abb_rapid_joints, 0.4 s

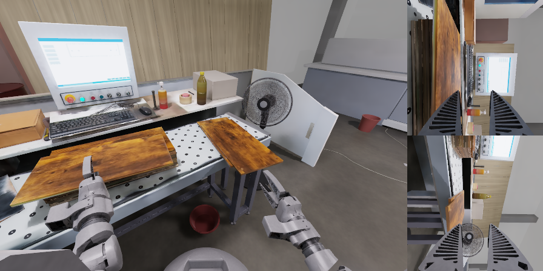R joints -124 -15 3 -109 -79 8 -23, 239 -231 122, 98 19 4, -4 1 100, 59. L joints 120 24 17 -131 -99 -58 0, 216 409 215, 86 50 -1, 1 0 100, 64. Base. Camera -223 23 615, 85 -1 -53, -1 -100 0
T_ROB_R: MoveAbsJ [-123.8,-15.4,3.4,-109.3,-79.3,8.0,-22.7], vmax, fine, tool0;
T_ROB_R: g_MoveTo 59.3;
T_ROB_L: MoveAbsJ [120.1,23.9,16.6,-131.2,-98.6,-57.9,0.3], vmax, fine, tool0;
T_ROB_L: g_MoveTo 64.1;
Set_base [0.0,0.0,0.0];

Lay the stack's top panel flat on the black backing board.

T_ROB_R: g_MoveTo 60.2;
T_ROB_L: MoveAbsJ [120.1,23.9,16.6,-131.2,-98.6,-58.1,0.3], vmax, fine, tool0;
T_ROB_L: g_MoveTo 65.5;
Set_base [-1.6,-11.8,0.0];
